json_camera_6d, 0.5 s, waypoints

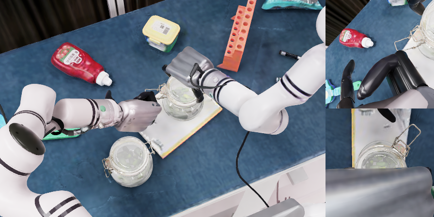R 56 -53 1044, -11 51 86, -70 -65 30, 88, tips -18 77 136, -29 151 144, -26 81 86, -41 79 74, -58 83 60. L -79 -17 1030, -28 -27 92, 87 33 36, 103, tips 6 68 145, 15 157 148, 22 81 90, 34 79 73, 52 87 62. Camera 1030, 0 -43 -90
{"right": {"position": [0.056, -0.053, 1.044], "rotation": [-0.711, 0.563, -0.421, -0.695, -0.652, 0.301], "gripper": 0.088, "thumb": [-0.018, 0.077, 0.136], "index": [-0.029, 0.151, 0.144], "middle": [-0.026, 0.081, 0.086], "ring": [-0.041, 0.079, 0.074], "little": [-0.058, 0.083, 0.060]}, "left": {"position": [-0.079, -0.017, 1.030], "rotation": [0.402, -0.904, -0.143, 0.873, 0.332, 0.357], "gripper": 0.103, "thumb": [0.006, 0.068, 0.145], "index": [0.015, 0.157, 0.148], "middle": [0.022, 0.081, 0.090], "ring": [0.034, 0.079, 0.073], "little": [0.052, 0.087, 0.062]}}

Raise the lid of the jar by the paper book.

{"right": {"position": [0.065, -0.058, 1.032], "rotation": [-0.641, 0.468, -0.608, -0.669, -0.729, 0.144], "gripper": 0.078, "thumb": [-0.018, 0.077, 0.136], "index": [-0.029, 0.150, 0.144], "middle": [-0.026, 0.081, 0.086], "ring": [-0.041, 0.079, 0.074], "little": [-0.058, 0.083, 0.060]}, "left": {"position": [-0.053, -0.045, 1.002], "rotation": [0.442, -0.887, -0.136, 0.871, 0.388, 0.300], "gripper": 0.103, "thumb": [0.006, 0.068, 0.145], "index": [0.015, 0.157, 0.148], "middle": [0.022, 0.081, 0.090], "ring": [0.034, 0.079, 0.073], "little": [0.052, 0.087, 0.062]}}
